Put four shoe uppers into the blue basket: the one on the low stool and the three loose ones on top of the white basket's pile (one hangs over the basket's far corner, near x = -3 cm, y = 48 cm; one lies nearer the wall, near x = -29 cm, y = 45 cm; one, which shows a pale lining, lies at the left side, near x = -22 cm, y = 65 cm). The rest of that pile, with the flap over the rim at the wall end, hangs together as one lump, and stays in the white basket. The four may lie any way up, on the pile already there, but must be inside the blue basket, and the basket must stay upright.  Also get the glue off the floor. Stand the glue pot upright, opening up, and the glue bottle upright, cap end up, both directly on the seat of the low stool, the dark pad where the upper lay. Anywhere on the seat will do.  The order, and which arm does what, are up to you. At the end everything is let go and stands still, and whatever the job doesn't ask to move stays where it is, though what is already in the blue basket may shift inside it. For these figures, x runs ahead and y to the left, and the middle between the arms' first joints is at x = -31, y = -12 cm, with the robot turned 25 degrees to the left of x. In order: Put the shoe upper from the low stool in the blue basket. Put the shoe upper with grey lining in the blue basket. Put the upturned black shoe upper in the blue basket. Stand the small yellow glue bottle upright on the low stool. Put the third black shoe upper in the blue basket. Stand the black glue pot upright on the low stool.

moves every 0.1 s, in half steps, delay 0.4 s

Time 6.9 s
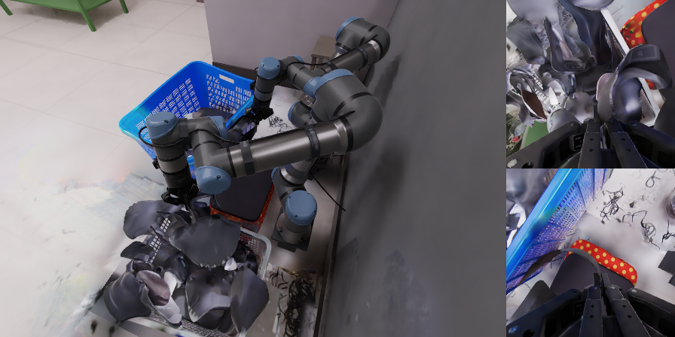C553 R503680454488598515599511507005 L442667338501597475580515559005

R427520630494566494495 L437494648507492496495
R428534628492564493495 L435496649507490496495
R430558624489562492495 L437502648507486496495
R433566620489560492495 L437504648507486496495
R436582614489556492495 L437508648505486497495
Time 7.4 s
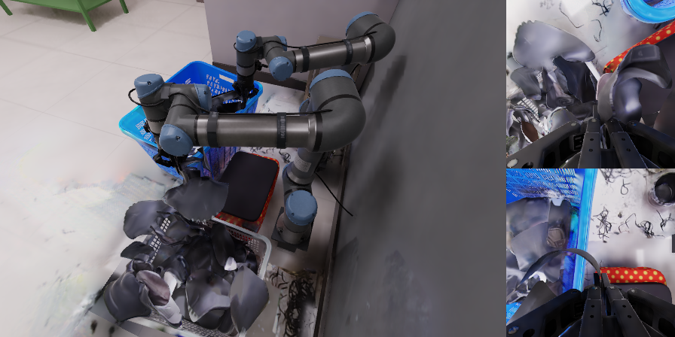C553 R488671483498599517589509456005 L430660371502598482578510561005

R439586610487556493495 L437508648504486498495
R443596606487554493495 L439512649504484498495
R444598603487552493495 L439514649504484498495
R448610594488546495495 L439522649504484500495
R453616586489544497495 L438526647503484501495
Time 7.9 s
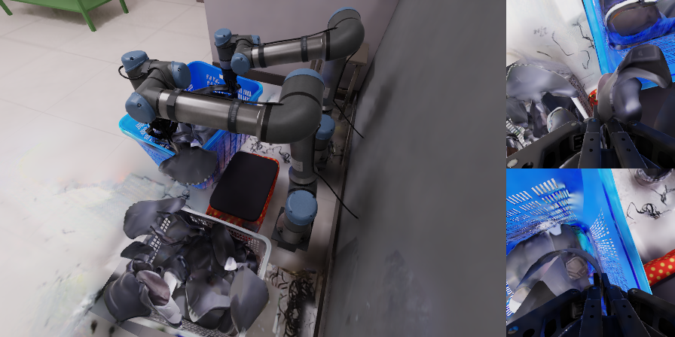C553 R472687513511599505556498417005 L414660408506599487571505570005

R466622564492534498495 L439538644504482503495
R473620546494524497495 L440546641505482504495
R487602523497512499495 L443572631507484508495
R495586512 L445590621507488512495
R500564500 L450620593506490515495
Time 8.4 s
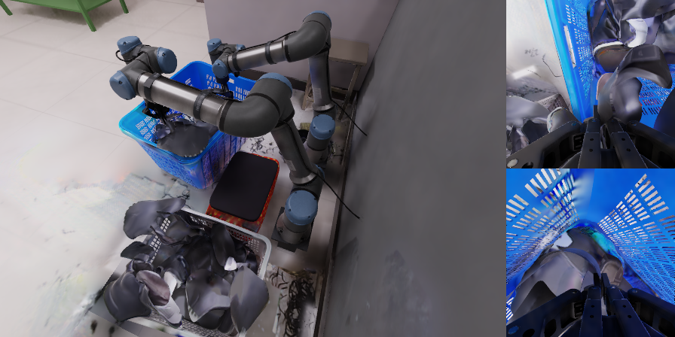C553 R461712533514599492522489403005 L400665441507599491561503579005

R502556499 L451634574506492515495
R502534499499500498530 L458650548505496513495
R502518499499498498530 L461654537505498513495
R500506500499498498529 L473650521502500512495
R500502500500500500517 L481644515501500511495
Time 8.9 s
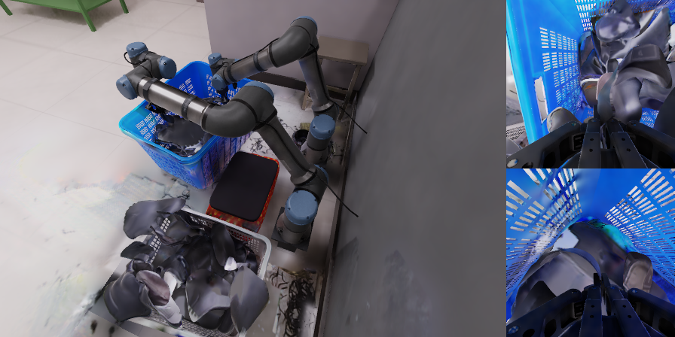C553 R459729536514599490517487402005 L388683465499600496554504584005

L490620507
L496598505
L501572502
L503560501
L502536499500500500532
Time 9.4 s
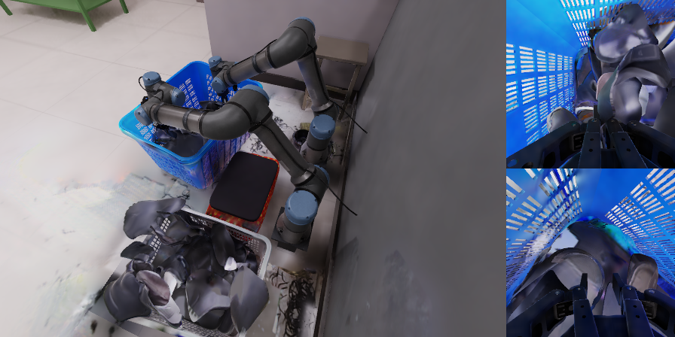C553 R459732536514598489517487402035 L381715471489599499552507585005

L502522499500500500532
L502508499500500500532
L500504500500500500521
L500502500500500500509
hold
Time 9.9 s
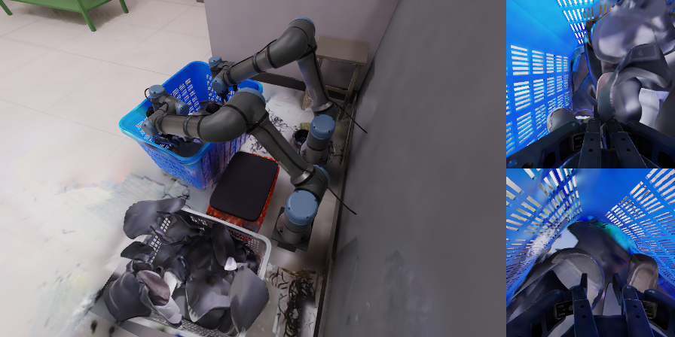C553 R459732536514598489517487402035 L381729472489599499552507585010

hold
R496478502 L504480500
R494454506 L506456499
R489406517506498499500 L513408491
R487374527512494501500 L516374487498500501500
R500360559535484497500 L527366449493498504500
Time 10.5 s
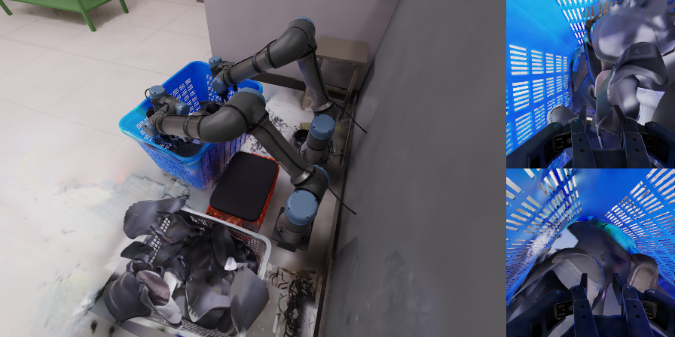C553 R459732536514598489517487402035 L381729471488599499552507585036

R512366582553476497500 L533376418488498507500
R527376606573470492540 L543394386485496506493
R533382612577468490540 L542402380485498506493
R538390616580468489540 L541418369485496506493
R537390619581468486537 L539424365485496506500
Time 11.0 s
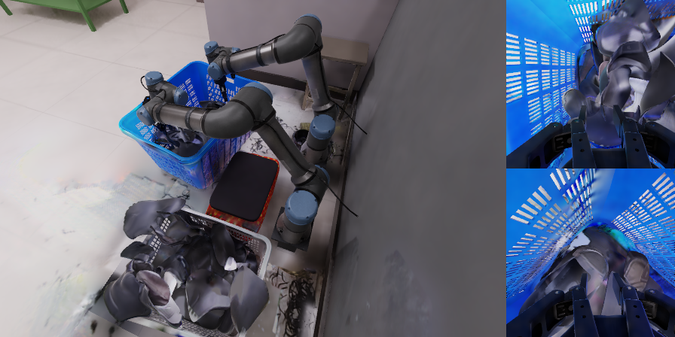C553 R459708546516598508525504403035 L386706464487599495551511585036

R540394617582472483523 L535438358485496506500
R542396616583476480510 L533446355485496506500
R543410602575484482500 L532458349485496506500
R541424589567490482500 L530462350485494506500
R540444569554498482500 L528470346484496504500
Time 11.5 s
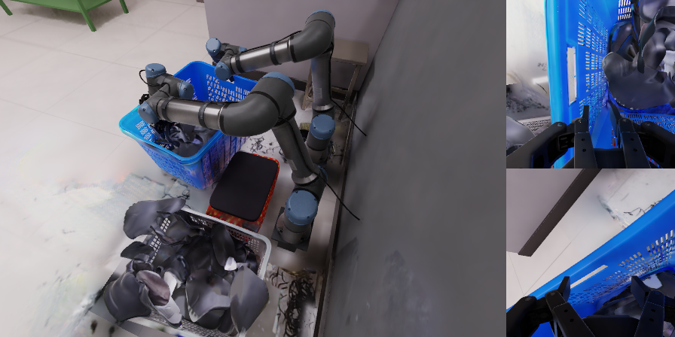C553 R466686569516576563547550427082 L394689438484597484549522585029

R539452559547502482500 L528476346484496504500
R537460544537508485500 L527482344486496503500
R540466535534512484500 L528486346487494505500
R542474523529516487500 L527490344485494506500
R546480514526518488500 L528494346485494506500
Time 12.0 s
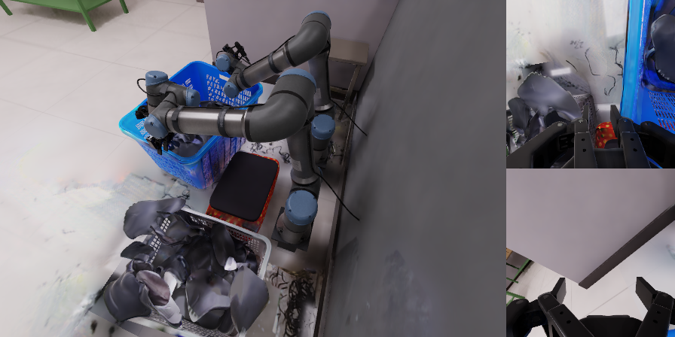C553 R476666591516527595562572469087 L402680400481594471545535582029

R553490501518520491500 L527496344484494504500
R559498491513522491500 L527496344484494504500
R566506480508522493500 L527496344482492505500
R565506477504520495500 L527498344482492505500
R549510481499516498500 L518498402489494501500
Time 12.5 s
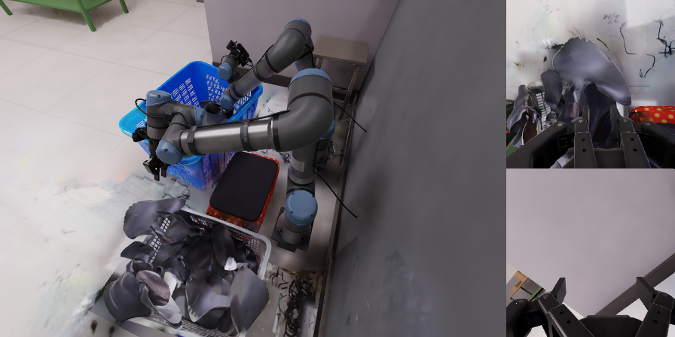C553 R486661596529503596566571477087 L408679366480589459540545580029

R552518474491518500500 L519500401489496501500
R565526465489520501500 L520500389488496502500
R587536451481524503500 L529504343484492504500
R593538445476524506500 L527504344484492504500
R601548439465526515500 L526510350486492503500
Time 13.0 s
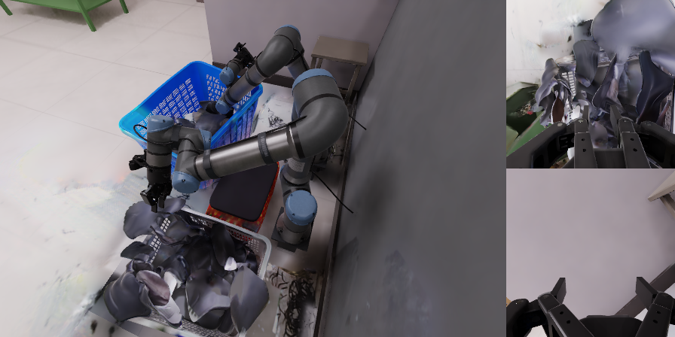C553 R498662592542499591565570470087 L413679338480584449535554576029

R609556432458526518500 L523514353485494501500
R611570429451524522500 L510526392489494501500
R612578426447522524500 L501536427494496501500
R609588423445520525500 L496526471
R606592422444520528500 L500512487
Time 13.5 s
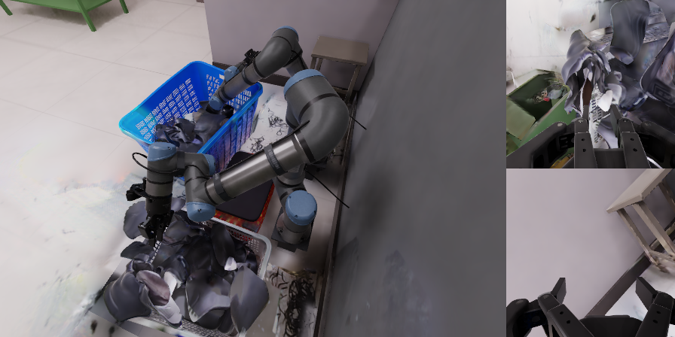C553 R518672581558518580553565446087 L418681306481577439530564571029

R601596423444518528500
R598596424444518528500
R597598423444518528500
R597598423445518529500
R592596423448518530500
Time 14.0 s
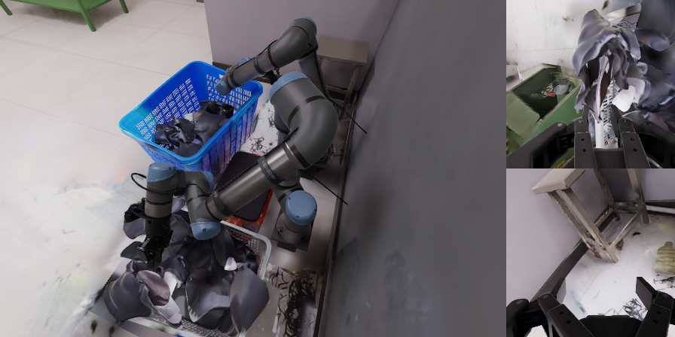C553 R545693562561562549528541413087 L419686294482575436528566569029

R589592425450516529500
R568570441461512521500
R551552456470510516500
R523524479486504508500
R511510492494502506500
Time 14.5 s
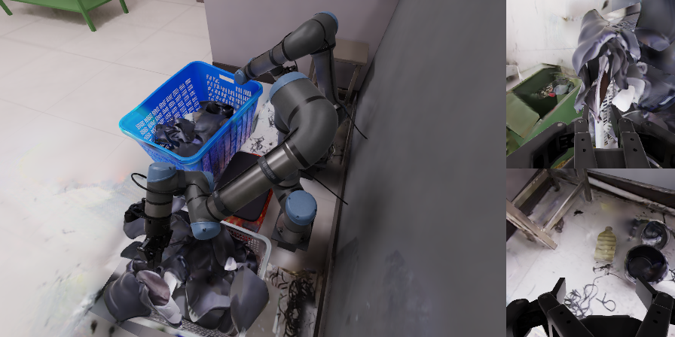C553 R566716544548587509510505401087 L419686294482575436528566569029

hold
hold
hold
hold
hold
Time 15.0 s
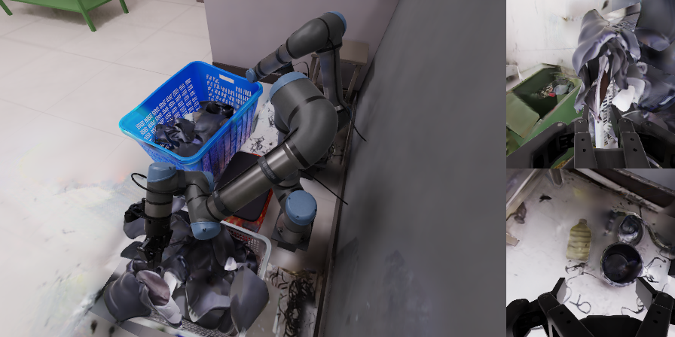C553 R573723539542591495506492400087 L419686294482575436528566569029

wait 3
R514516504501502506500 L496514488
R530532509499504512500 L493528479501502497500
R559564516501508527500 L491538471
R578584522501510536500 L492536473
R595604524505512543500 L492534473
R597608525505512543500 L493534474
R599612524505512543500 L493532474
R597614525506512545500 L494530476
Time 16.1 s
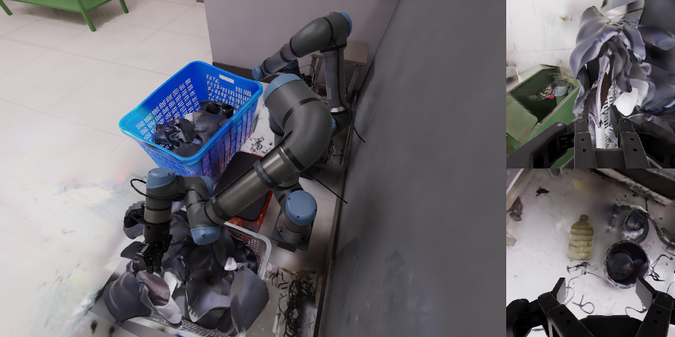C553 R581732541528596495503494400087 L418690290482575436529566569029

R588612523507510542500 L495522482
R582612522507510539500 L497514490
R546594514504506525500 L499506498
R520576507502504512500
R496540502 L500502500500500500470
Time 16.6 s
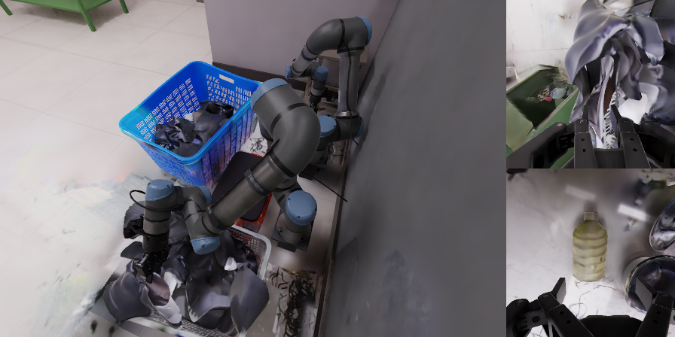C553 R601754547497600498495498400087 L416696285482575436529566569029

R500518500 L501500502500500500470
L501500502500500500471
L500500500500500500485
L500482500
L500462500
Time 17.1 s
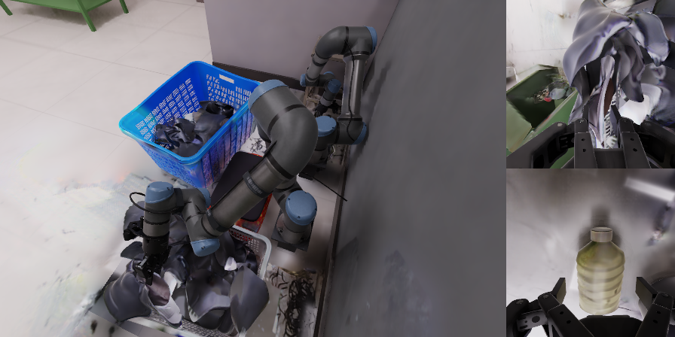C553 R609770549482598501492500400087 L416697284482575436529566569022

L500432500
L498418501
L500420500
L500434500
L499462498
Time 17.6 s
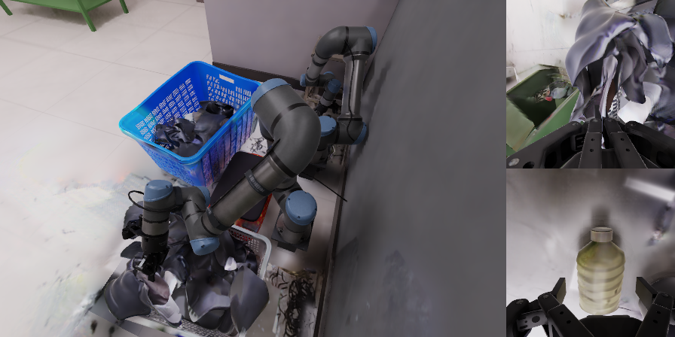C553 R609771549482598501492500400087 L416692284482575436529566569002

L499482498
L499496498
hold
hold
hold
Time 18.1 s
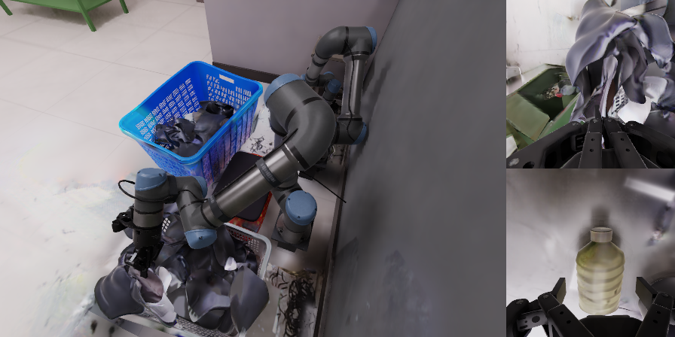C553 R609771549482598501492500400087 L416680284482575436529566569002

R497516499 L496482518499502503498
R496532497500502500500 L492468536497504506498
R494542497 L488442579495508512498
R493540499 L488428604493510513498
R492538502 L491424635493514513498
R492538502 L492430641492516511498
R492534502 L495444650493518508498
R492534502 L497454654493518504498
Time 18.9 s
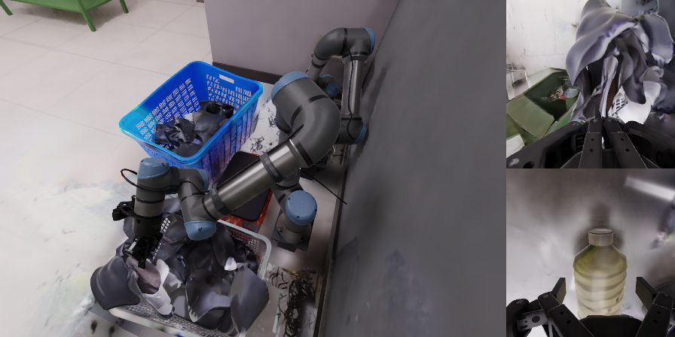C553 R608776549482598501491500400087 L414673293477573435528569567002

R495524503 L499464658495518503498
R496514502 L501468658494520501498
R499504503 L503474657494522501498
L504478659494522501498
R499500503500500500460 L504484659494522501498
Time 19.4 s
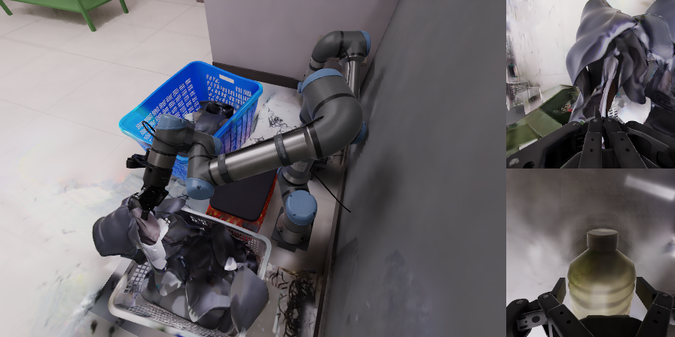C553 R607784549482598501491500400087 L413660326464567436532574559001

R500496500500500500460 L505484661494522501498
R500496500500500500460 L507488660494522501498
R500496500500500500460 L505488661494522501498
R499478503502500499460 L507492660492522502498
R499458503502500499460 L508492662491522500498
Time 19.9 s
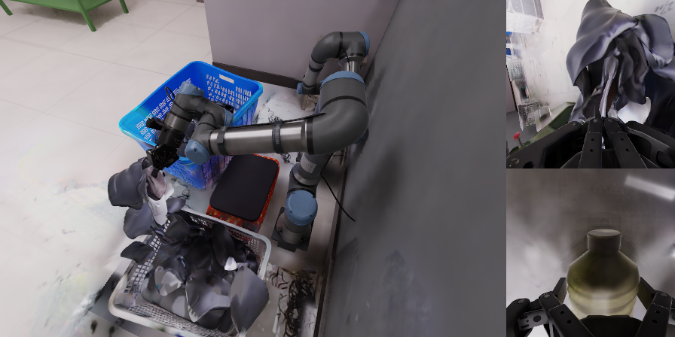C553 R606785549482598501491500400083 L414654362453564439540577549001

R499432503 L509496661492522502498
R500422500 L508498662493522499498
R500424500 L509504661494522501498
R500436500 L509508661495522498498
R501464502 L511520660495524498498
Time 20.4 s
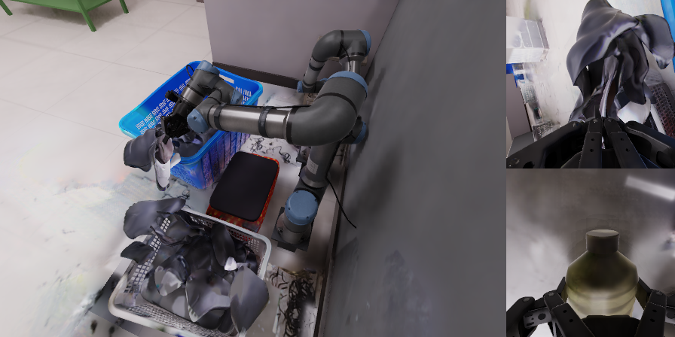C553 R606781549483598502491500400080 L415652398442560445547580537001

R501484502 L511526660495524496498
L512538657494524494498
L511540655495522491498
L513550654495522491498
L513552654497522490498
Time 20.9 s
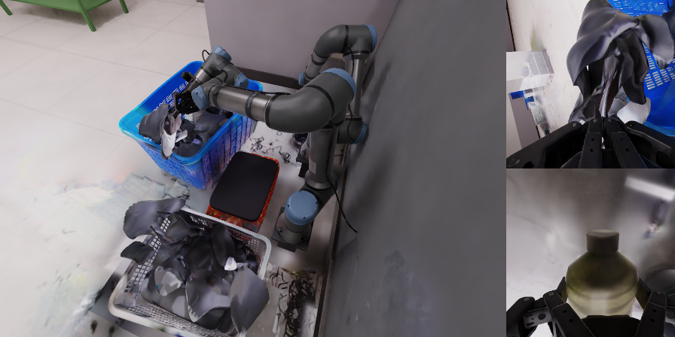C553 R606768549483598502491500400080 L418654438432558455554581523001

L514558652498524492498
L512558653497524490498
L514562652498524492498
L512562653500522491498
L513568647500524491498
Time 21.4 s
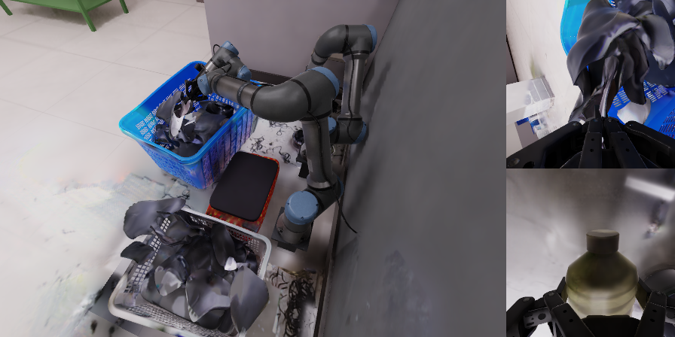C553 R607767549483598502491500400080 L420664472429562465562578511001

L512568648500524491498
L514576645499526494498
L514580645499524494498
L513590625500522496498
L509594609500518496498
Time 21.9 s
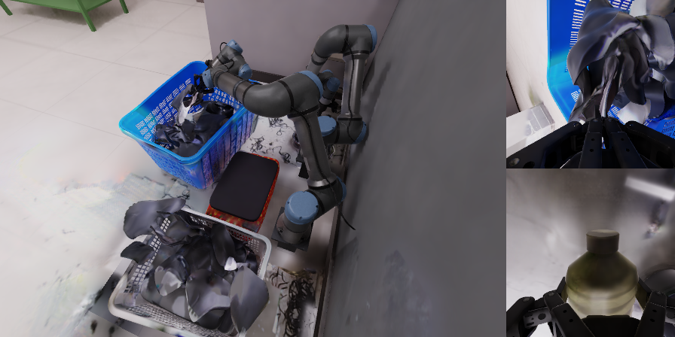C553 R607767549483598502491500400080 L423676503428566477567574500001

L505594561501512497498
L504584528
L503570501
L500562500
L500538500500500500528
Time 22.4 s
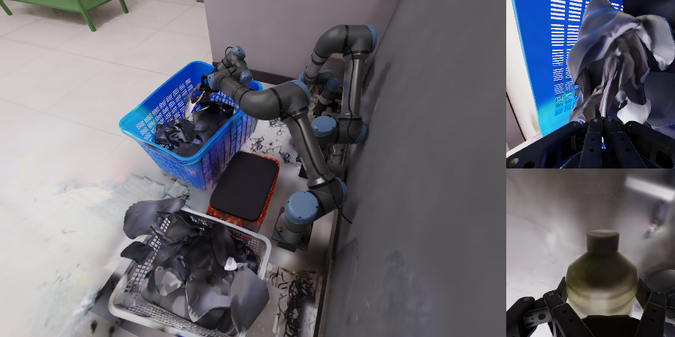C553 R607767549483598502491500400080 L425697533428568490569571487001

L502522499500500500528
L502508499500500500528
L502508499500500500517
L500504500
L500504500
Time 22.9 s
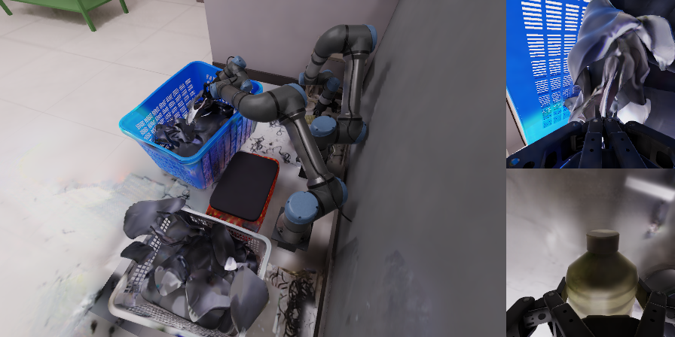C553 R607767549483598502491500400080 L425707533428569491569571487007

hold
hold
hold
hold
hold
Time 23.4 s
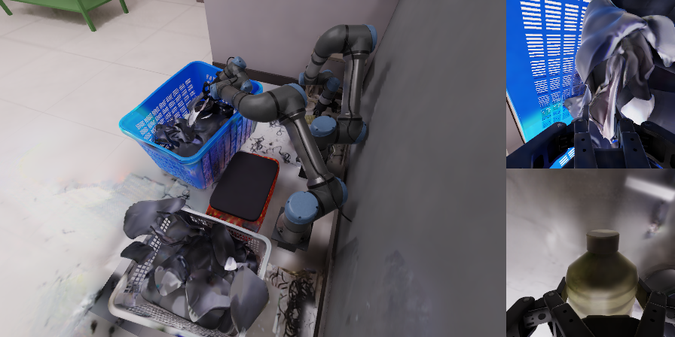C553 R607767549483598502491500400080 L425708533428568491569571487029

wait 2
R482490487505490504490 L517484502
R464482476508480507490 L533470503
R427464449519460515490 L563436495501498497500
R407454432527448520490 L579410487500496496500
R388442415531436524490 L561412435501490488500
R386442416532434526490 L530428391501484481500
R382442411532434526490 L494452351503480476507
R384442411534434525490 L483460350503478476507
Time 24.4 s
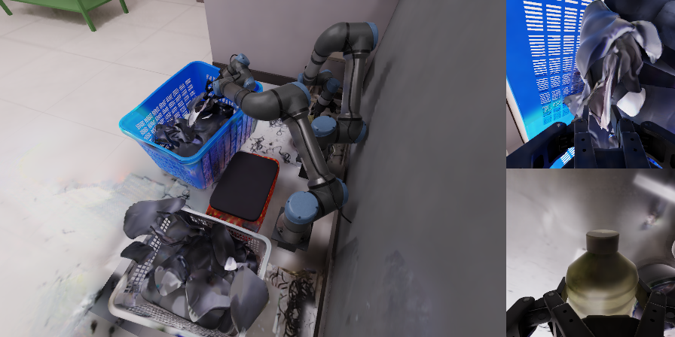C553 R596762541474596507511510401080 L434700532429570490570570488029

R383440409534434525490 L472472347501478477507
R385440410535432527490 L471474350501478477500
R386440407534432529490 L468478349501478477500
R389440408534432529490 L468480349504478478500
R391440407534434529490 L466482348502478478500
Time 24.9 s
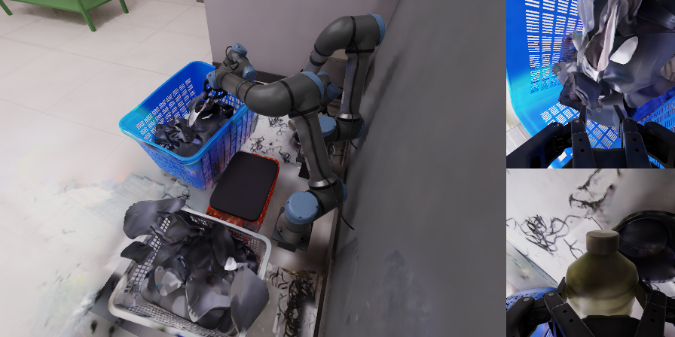C553 R573750524453587512549537421080 L436690506442579482581559498036

R393442408534434529490 L467484350503480480500
R398442407532434530490 L467484350503480480500
R400444406532432530490 L468486349505480479500
R402444407533434532490 L468486347505478479500
R403444405533434532490 L468486349505478479500
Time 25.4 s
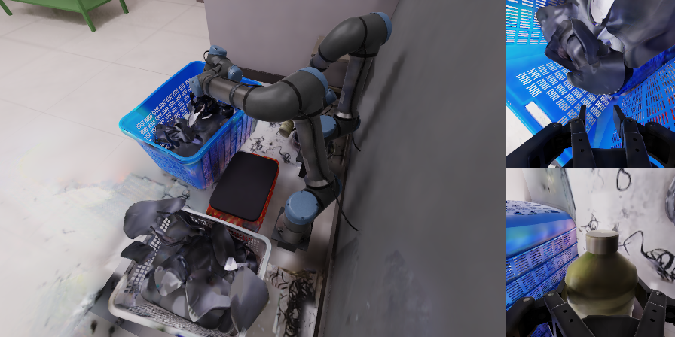C553 R545735501429570501567569473080 L428685469463589473590542515037

R405444404532436535490 L468488349503478480500
R405446399532436535490 L468488349504480482500
R408448393534438538490 L468492349504480482500
R411450389537440539490 L468492349506480481500
R412452384539444543490 L469496351506480481500
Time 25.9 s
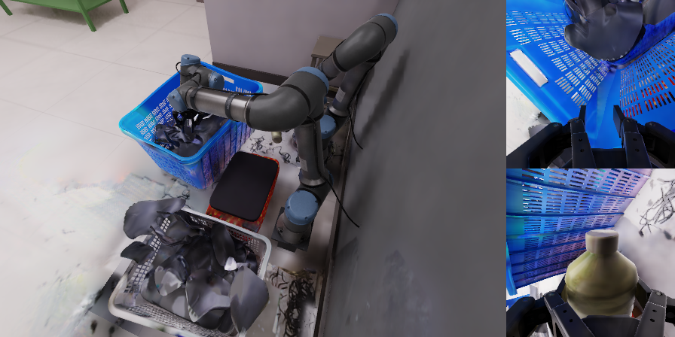C553 R525723482419555480552583520080 L421683438480594472591528530037

R413454381540446544490 L470498348505478484500
R416458375539450547490 L471504350505478484500
R420462373537452548490 L471508350505478484500
R422464367537456548490 L472512351505480484500
R423466366538458550490 L471516350506480486500
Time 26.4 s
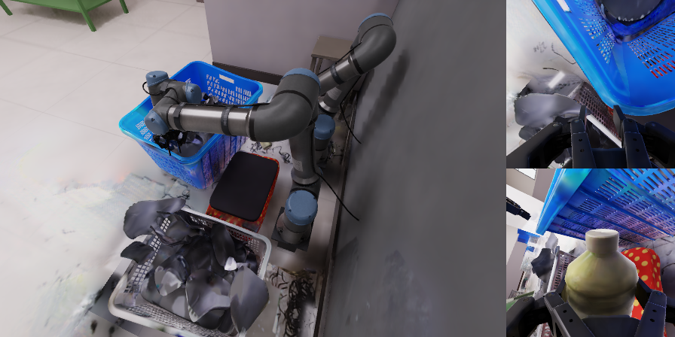C553 R504712458420540455506580559080 L413682404499596473588513545037

R426470363538462550490 L471518350506480486500
R428474362536466551490 L471520350506480486500
R429484361536468551490 L474524350506480486500
R432492362537470553490 L475526352507480487500
R443518381532474546490 L480534358507482487500
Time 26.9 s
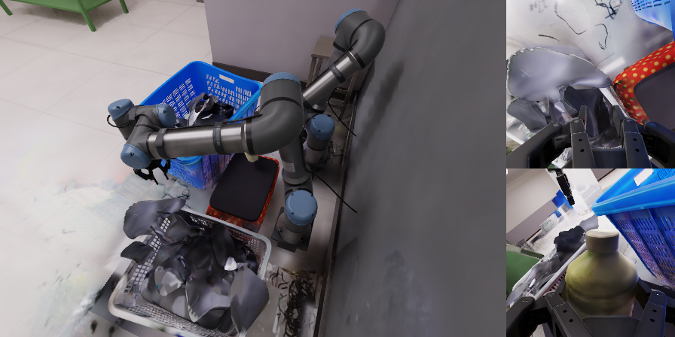C553 R484702426428526436452548573080 L406685366516596479580500560037

R454538398526480540490 L483540364505482488500
R473556442514488522490 L498548408505488493500
R486556469508494511490 L506550449503494496500
R498548496 L509534488
R503538501500500500490 L504512495
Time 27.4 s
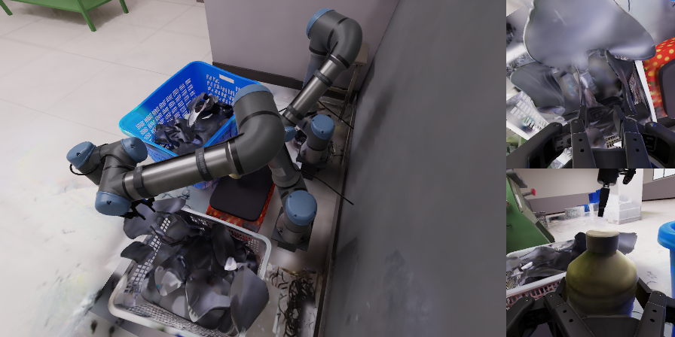C553 R471701399434519427427508568080 L401691336528595486570490571037

R504522503
R503512501
R500506500500500500514
R500506500500500500508
R500504500500500500508
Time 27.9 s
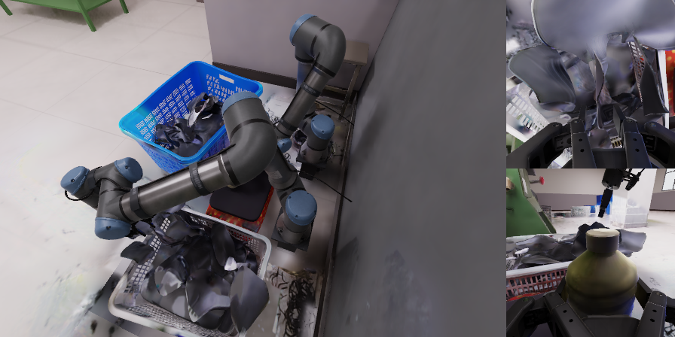C553 R469711394436517425424499565080 L401699327531594489567487573037

R502504499
R502504499
hold
hold
hold
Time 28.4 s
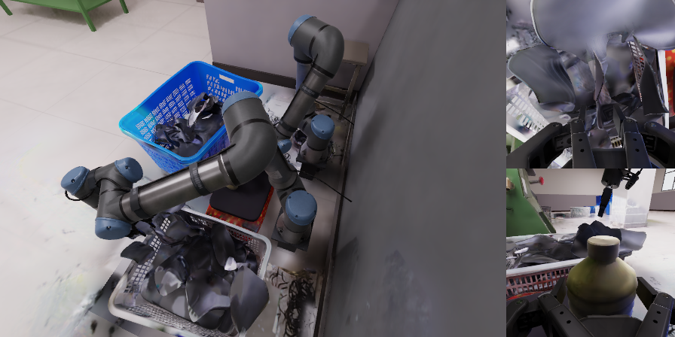C553 R469712394436517425424500565087 L402699327531594489567487573037

R515498519 L505520497
R531492536 L512540496499500503500
R560484574499502498500 L515554494
R580480598 L515552494
R588492625498512480500 L514546492
R585508632496520463500 L512546493
R580526636494532446460 L512544493
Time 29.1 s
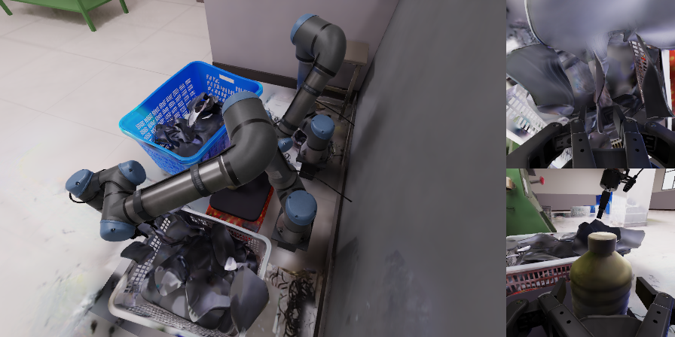C553 R472712398436517425424500565087 L403703326530595488567487573037

R579534637492536443460 L512542496
R578542635492542439460 L508530498
R579544634491546437472 L504518498
R585548629493552436488 L499508498500500500463
R589548627492554439494 L499502498500500500463
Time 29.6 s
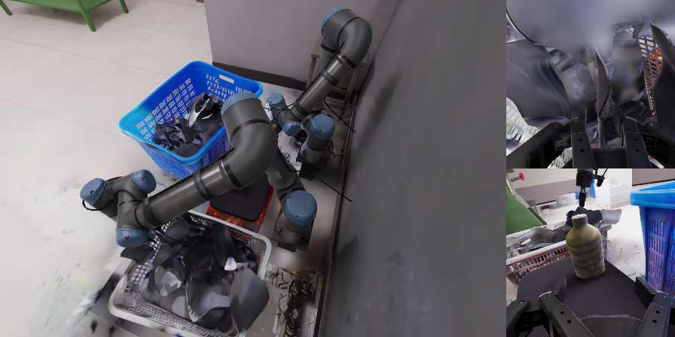C553 R493714429431535436440522577068 L406714325530595488567488573037

R594552620494558442500 L500502500500500500463
R596552619495560444500 L500502500500500500478
R601554611497562445500 L500502500500500500493
R602552613498564446500
R604552608499564448500 L498482501
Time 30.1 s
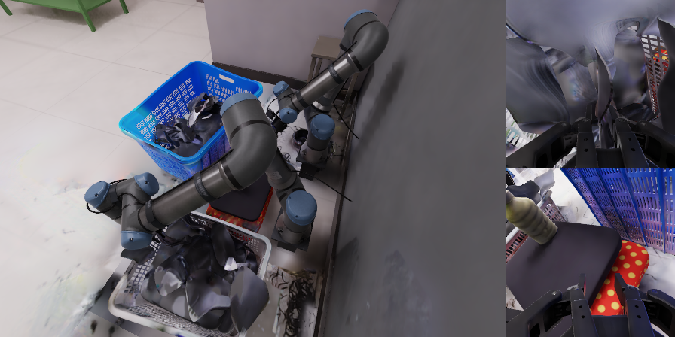C553 R513726458435565460491546589039 L407716325530595488567488573006

R604550605499564448500 L498462501
R605550602501564447500 L498432501
R606550600501564447500 L500418500
R606552600501566447500 L500422500
R607552597501566447500 L500434500
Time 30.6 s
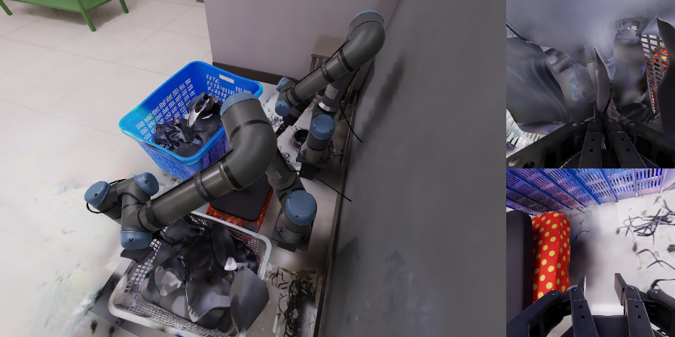C553 R536738483456589487552537577039 L407713325530595488567488573002

R605560593502564449500 L498462501
R603566590501560452500 L498482501
R571568560501540468500
R539564531500522484500
R510538506
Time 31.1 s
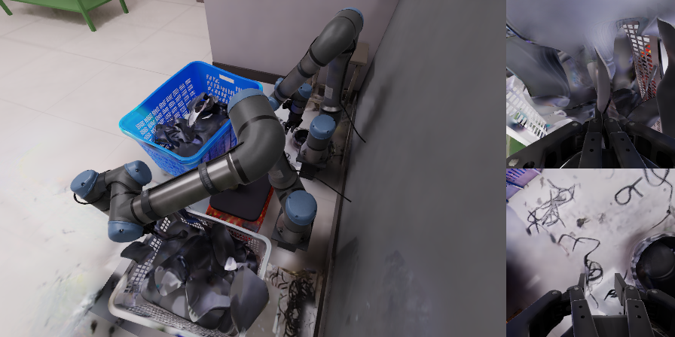C553 R558748503489599501590509543039 L407700325530595488567488573002

R505516502
hold
hold
hold
hold
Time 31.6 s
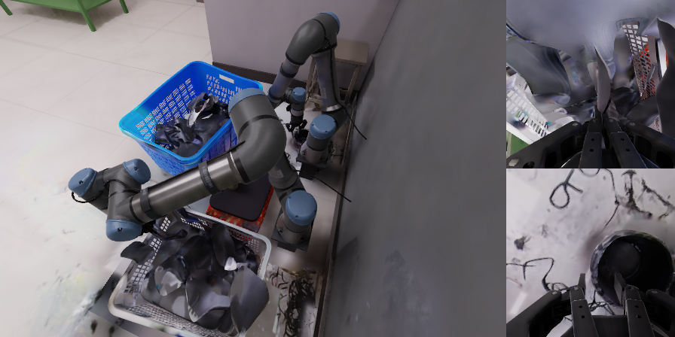C553 R570761513508600502597492521039 L407699325530595488567488573002

R501514502 L496484518503504501498
R503528501 L495470537505510502498
R503540501 L492440577510520501498
R504538500 L491422601513526502498
R504538500 L486410626514530504498
R504538500 L487412627514530504498
R503536501 L487420636510532506498
R503534501 L489426640507530505498
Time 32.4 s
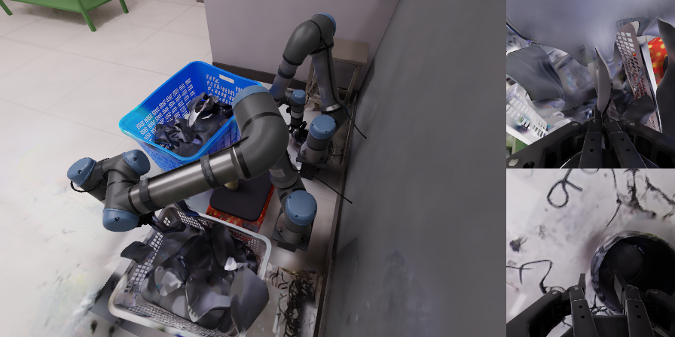C553 R570765513508600502598492521039 L406692333528595490573486567002

R501524502 L490436646504530507498
R503516501 L490440646504528507498
R501504502500500500461 L490454651502528508498
R500500500500500500461 L490458651503528510498
R500498500500500500463 L489472656502528512498
